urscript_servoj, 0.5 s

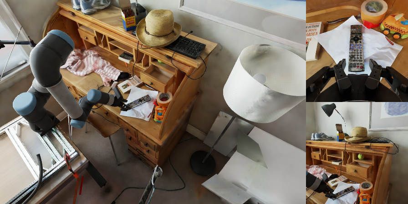R joints -243 -53 138 -211 -66 -29, 439 -337 45, 61 -29 -74, -43 -90 0, 63. Camera -41 -915 1024, 49 36 -79, 59 -80 0
servoj([-4.2353, -0.9173, 2.4138, -3.6877, -1.1504, -0.5137])
rq_move(67)

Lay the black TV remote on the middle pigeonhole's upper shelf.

servoj([-4.2133, -0.8429, 2.3769, -3.7312, -1.1596, -0.4994])
rq_move(79)
